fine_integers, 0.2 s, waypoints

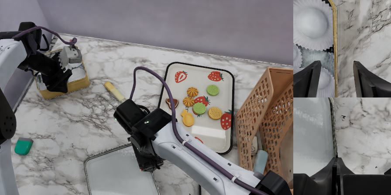R 248 20 69, 12 6 -99, 51 -86 1, 2. L 482 378 63, 28 -44 -85, -83 -56 2, 45. Camera 49 -7 752, 53 10 -84, 19 -98 0
24758,1958,6932,-29999,-8185,-2076,194,48160,37785,6306,24639,-13086,6791,4476

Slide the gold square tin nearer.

24569,1826,8821,-29824,-8145,-2390,0,48159,37785,6305,24639,-13085,6790,4402
